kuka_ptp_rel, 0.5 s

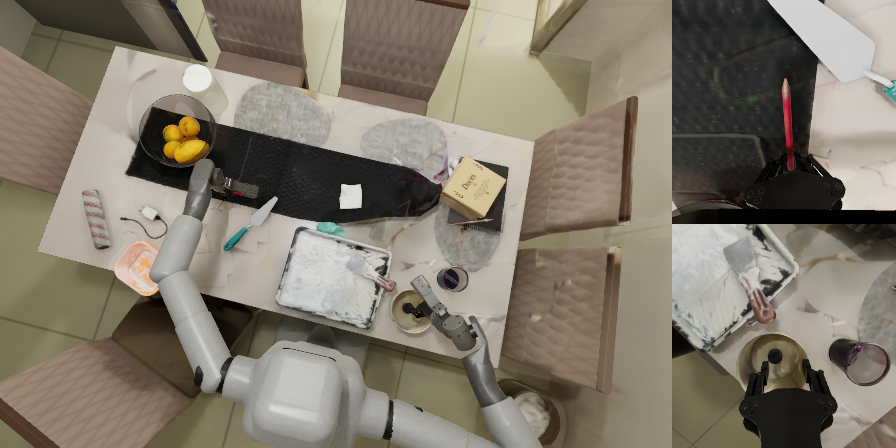R joints 42 101 -60 -132 64 50 20, 284 -284 159, 22 26 -94, 75 -66 0, 51. L joints -78 45 106 -40 -12 -1 -66, 513 470 34, 4 0 -100, -100 -7 -4, 9. Camera 277 -4 1354, 16 4 -99, 24 -97 0

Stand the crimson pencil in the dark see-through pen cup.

R: GRIP(50.7)
L: PTP_REL {A1 -4.39, A2 2.65, A3 0.10, A4 -4.40, A5 0.68, A6 1.67, A7 -3.30}
L: GRIP(0.0)
